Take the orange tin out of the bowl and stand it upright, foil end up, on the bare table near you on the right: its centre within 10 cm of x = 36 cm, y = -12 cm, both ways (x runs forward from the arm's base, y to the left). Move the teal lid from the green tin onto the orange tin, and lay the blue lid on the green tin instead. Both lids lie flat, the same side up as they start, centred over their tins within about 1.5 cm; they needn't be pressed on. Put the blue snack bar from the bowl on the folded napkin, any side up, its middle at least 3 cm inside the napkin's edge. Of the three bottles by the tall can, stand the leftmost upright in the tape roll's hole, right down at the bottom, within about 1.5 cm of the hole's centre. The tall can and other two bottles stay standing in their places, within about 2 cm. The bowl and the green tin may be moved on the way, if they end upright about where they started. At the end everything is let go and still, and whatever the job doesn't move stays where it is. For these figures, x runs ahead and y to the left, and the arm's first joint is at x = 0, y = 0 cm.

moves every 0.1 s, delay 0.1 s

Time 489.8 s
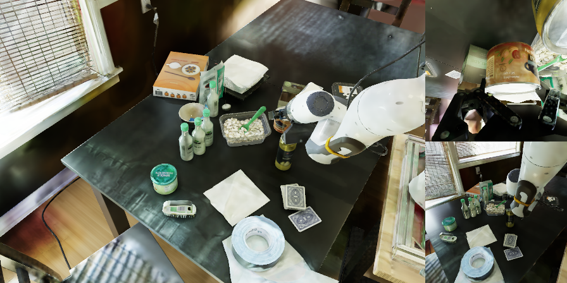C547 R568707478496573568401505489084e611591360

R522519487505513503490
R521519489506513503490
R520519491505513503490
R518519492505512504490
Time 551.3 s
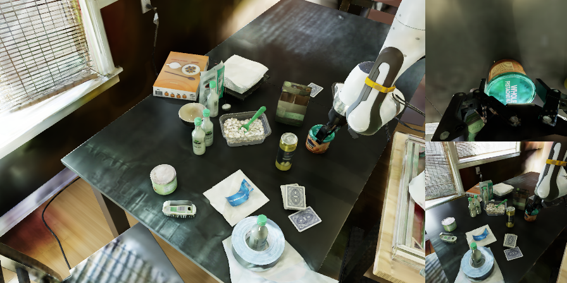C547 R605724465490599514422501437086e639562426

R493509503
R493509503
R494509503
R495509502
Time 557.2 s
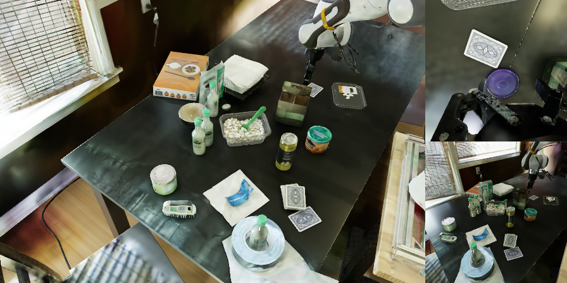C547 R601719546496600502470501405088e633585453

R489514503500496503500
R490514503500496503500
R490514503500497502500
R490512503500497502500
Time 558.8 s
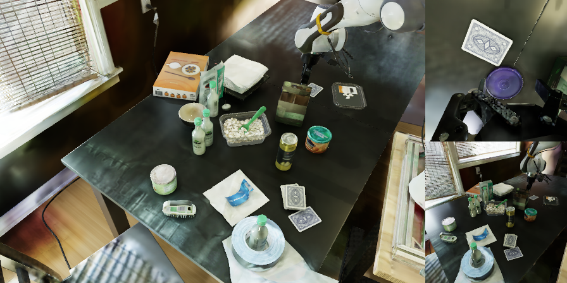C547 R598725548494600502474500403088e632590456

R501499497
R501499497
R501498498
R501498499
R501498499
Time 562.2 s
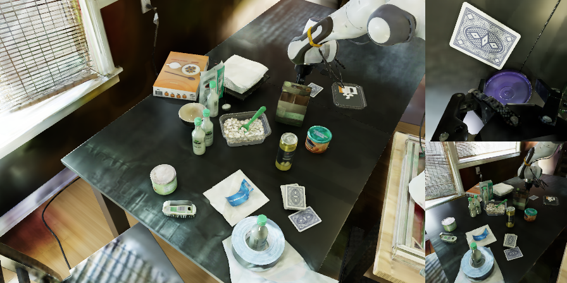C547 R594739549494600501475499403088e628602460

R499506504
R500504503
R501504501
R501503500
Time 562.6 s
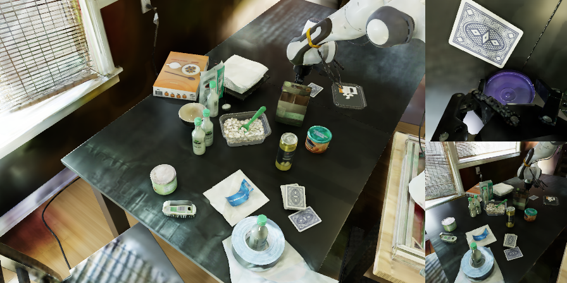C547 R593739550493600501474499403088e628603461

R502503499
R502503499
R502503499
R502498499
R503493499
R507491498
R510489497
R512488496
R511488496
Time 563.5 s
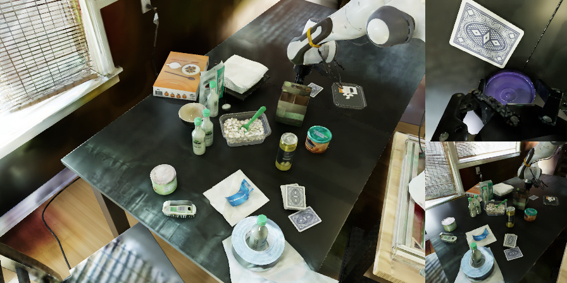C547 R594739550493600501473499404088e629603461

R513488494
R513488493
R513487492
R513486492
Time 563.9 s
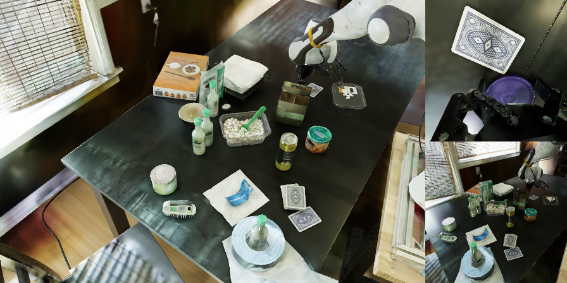C547 R596740550493600500472498404088e629603462

R510484493
R507483493
R505482494502497500500
R504482494502497500500
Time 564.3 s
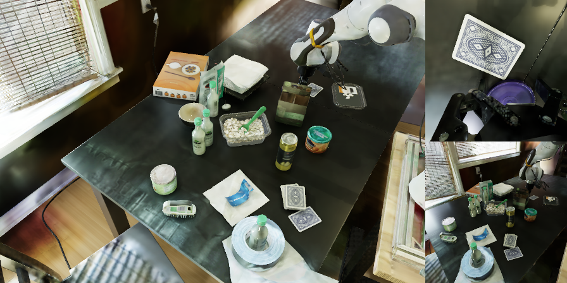C547 R598741550494600500472499404088e630602462

R504483494
R504485493
R503489492
R502494493
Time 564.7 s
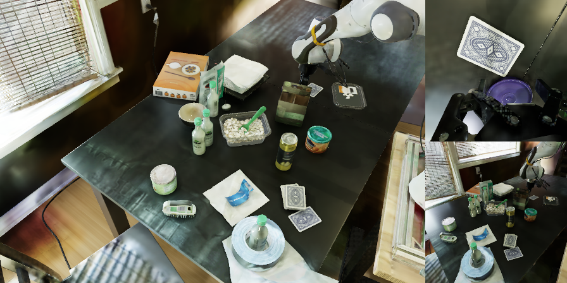C547 R599737550493600502474500403088e631600461

R501499495
R501503498
R501504501
R501503503
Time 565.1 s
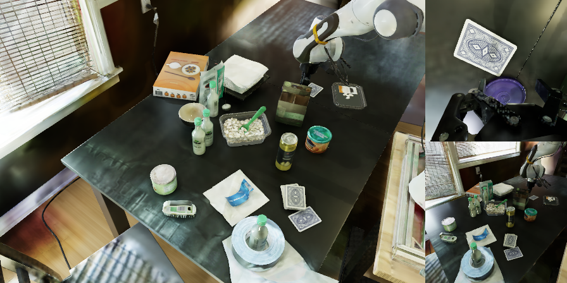C547 R599736547493600502475500403088e631597459

R500502504
R500502504
R500502504
R500502504
R500502504
R499502504
R499502503
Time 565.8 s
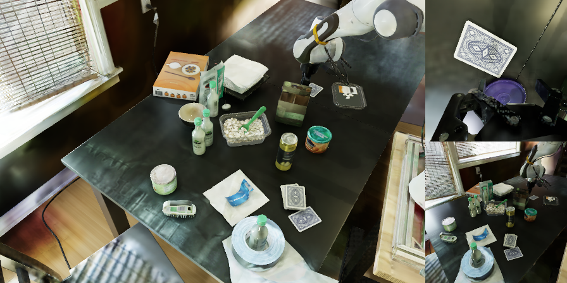C547 R599736548494600502474500403088e631597459

R499503503
R499503502
R499502501
hold
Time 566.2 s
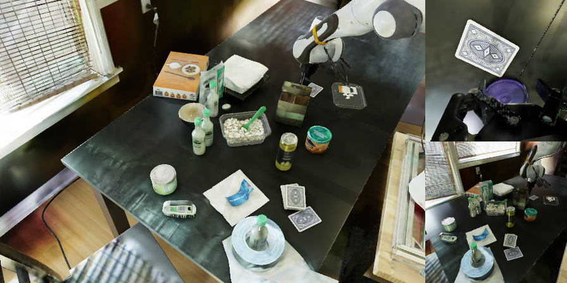C547 R599736548494600502475500403088e631598460

hold
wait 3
R500505501
R501511504
R501513504
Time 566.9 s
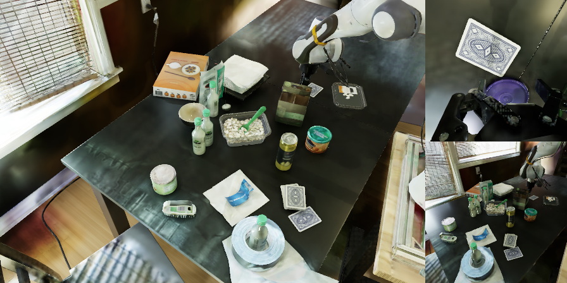C547 R599737549494600502475501403088e630599460

R500515503
R500511502
R499506502
R498502503
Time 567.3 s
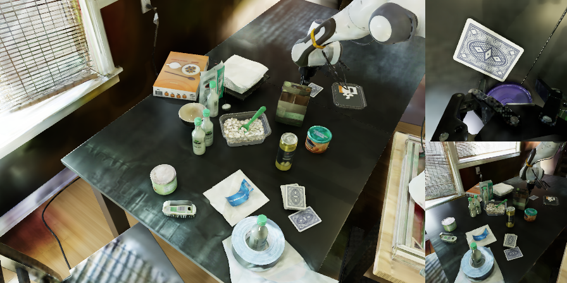C547 R599740549495600502475500403088e630601461

R496500504
R493499504
R491500503
R490500502
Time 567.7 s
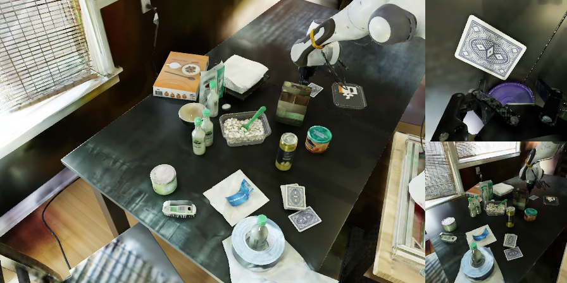C547 R599740550494600502475501403088e630602461

R489501501
R488501500
R488501499
R491501499
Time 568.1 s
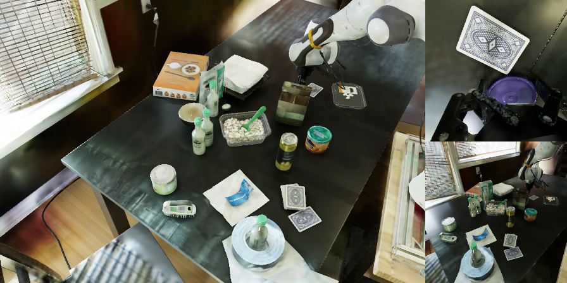C547 R596740551494600503475502403088e629603461

R494501498
R497501498
R498501497
R499501497
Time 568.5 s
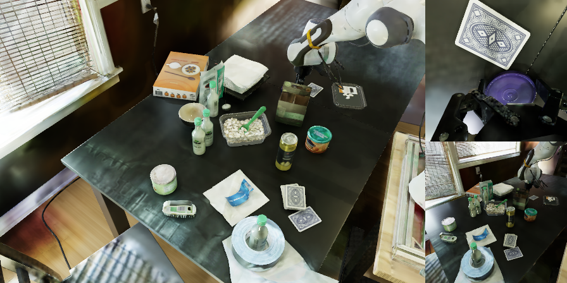C547 R594740552494600503475502403088e628604461

R499500497
R499500497
hold
hold
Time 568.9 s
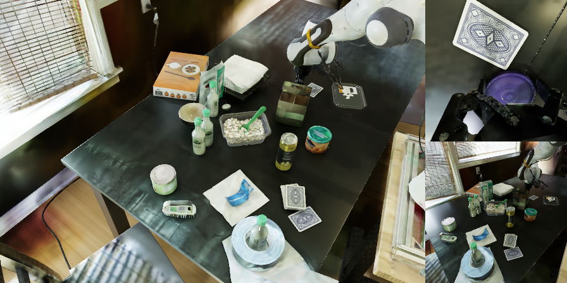C547 R594740551494600502474500403088e628604461

hold
hold
R500500500500500500460
R500500500500500500460
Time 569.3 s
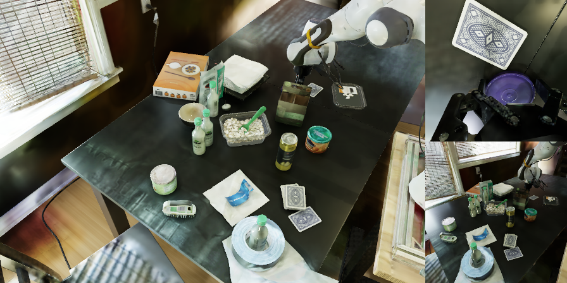C547 R594740551494600502474500403087e628604461

R500500500500500500460
R500501500500500500460
R500500500500500500460
hold
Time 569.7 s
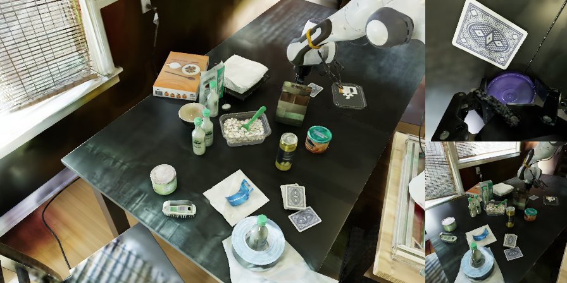C547 R594740551494600502474500403085e628604461

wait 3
R500489500
R500478500
R500464499
R500451497
R500434494499500501490
R501422489
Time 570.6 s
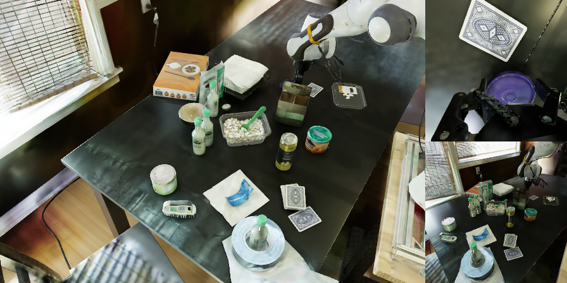C547 R593733553493600502474501403085e629600460

R501415484499499500490
R501413481
R495416473500498500490
R490420467500498501490
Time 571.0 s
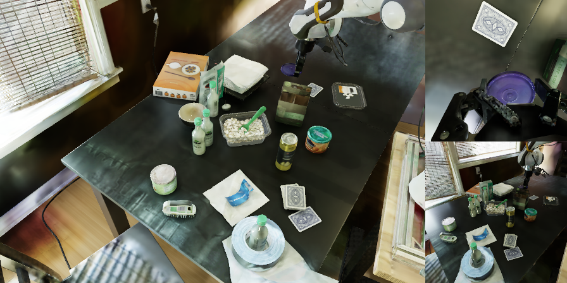C547 R590710553492600502476500403085e632588454

R480432456
R473441447499498501490
R471457446
R473469448
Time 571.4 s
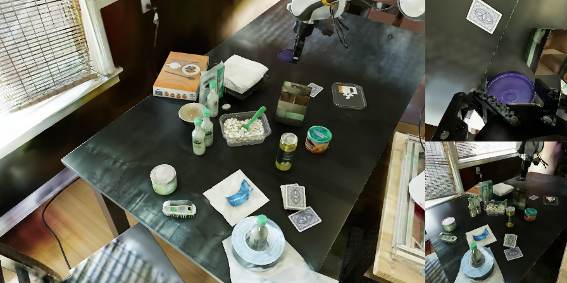C547 R582690545491600502478500402085e634577445

R476476452500499500490
R487484464
R487486465
R484486465500500501490
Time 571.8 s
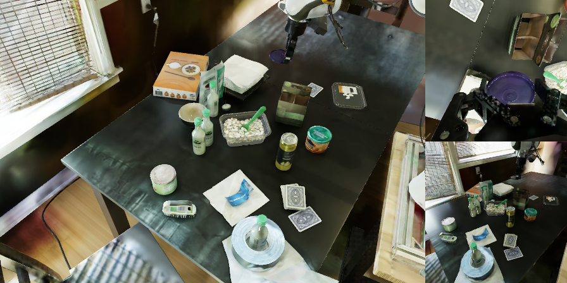C547 R572684534491600502479500402085e634571438

R479486462
R484487467
R482488466501499501490
R480489464
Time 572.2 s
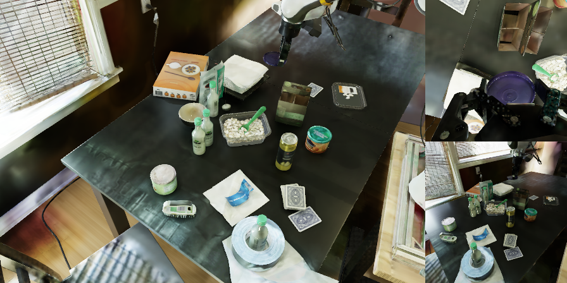C547 R564681525491600502480500402085e633569433

R476489461
R481490467
R480491467501499502490
R479492466
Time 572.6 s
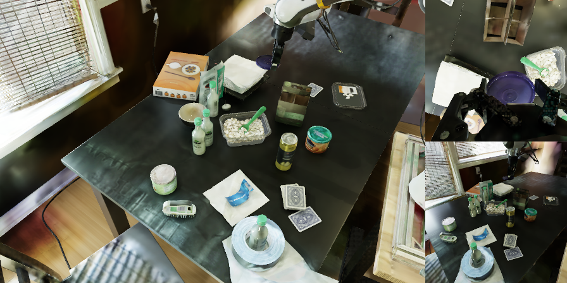C547 R557680517491600502480500402085e632568430

R475492463
R481493469
R479493468e506491489
R478494467
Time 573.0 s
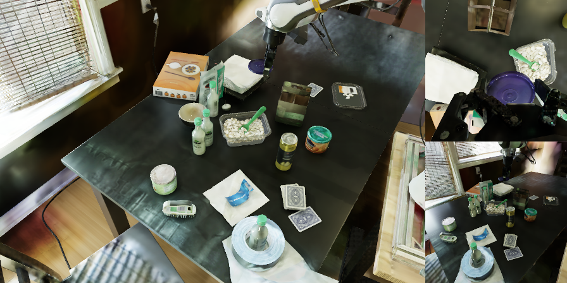C547 R549679508491600501481500402085e631567427

R474494464501499503490
R480494472501499503490
R479494472501499503490
R477495471502500503490
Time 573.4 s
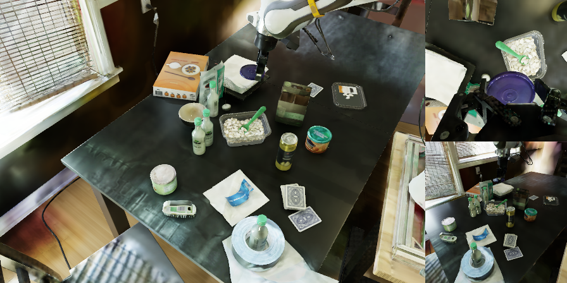C547 R541679499491600500482499402085e630567425

R471495467502500503490
R476495472502500502490
R475496472502499502490
R473497472502499502490
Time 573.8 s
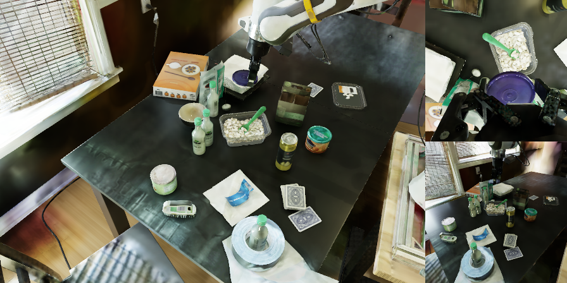C547 R534678490490600501482499402085e628567423

R468498470502499503490
R473499477502500503490
R471501476502500502490
R469504476
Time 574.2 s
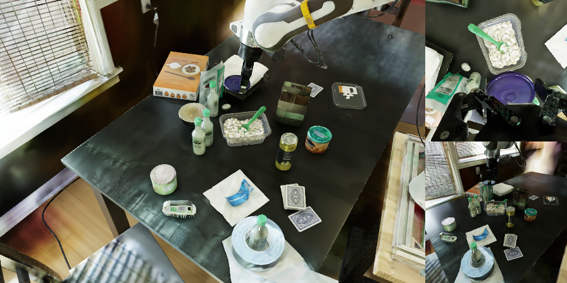C547 R527677481490599501483499402085e626567420

R464505472502499502490
R470505478
R468506477
R467507477
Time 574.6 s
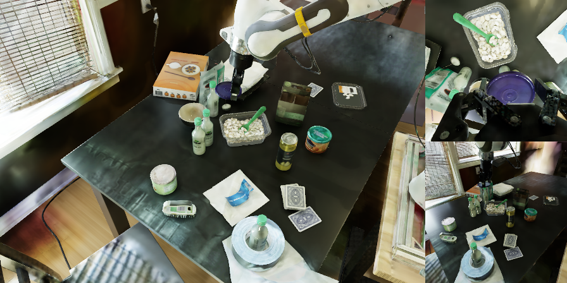C547 R519678472489599501483499401085e623569418

R463507473
R469506478
R468508477501499502490
R467509476
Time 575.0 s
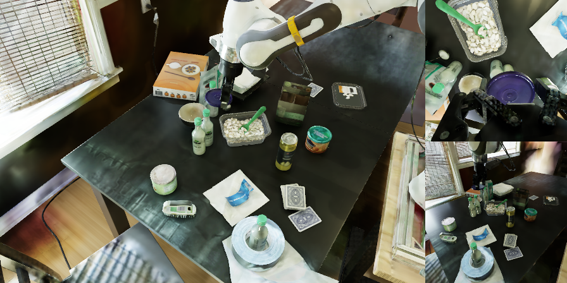C547 R510680464489599501484500401085e619572417

R464510472
R470508478
R469510476501499502490
R468511475
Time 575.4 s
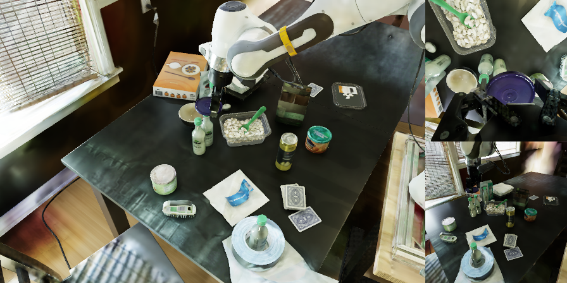C547 R502682456488599501484499401085e615575415

R465513472
R471511478
R469513476501498501490
R468515475
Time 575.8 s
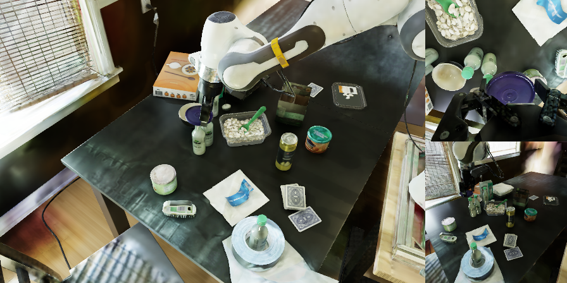C547 R494686448487599501485499401085e609580413

R465517472
R472514477
R471517477501499501490
R470519476
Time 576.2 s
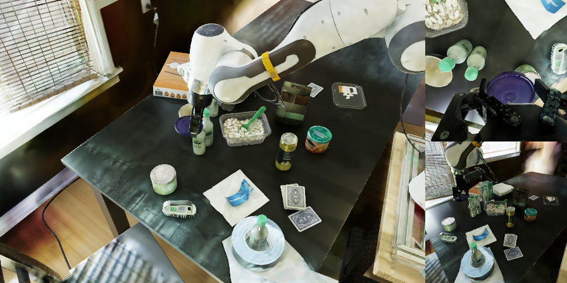C547 R487690441486599501486499401085e605586411

R467521473
R473517478501498500490
R473521477
R472523477
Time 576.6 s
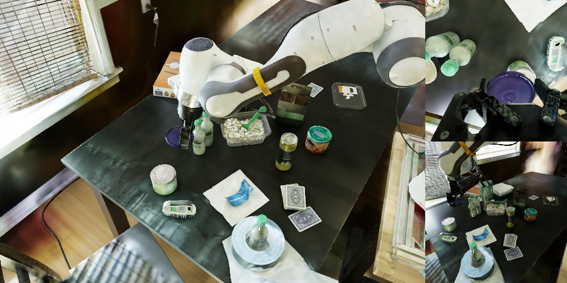C547 R479696433486599502487500401085e600594409

R470525475501498501490
R474522479
R477521481
R480519485
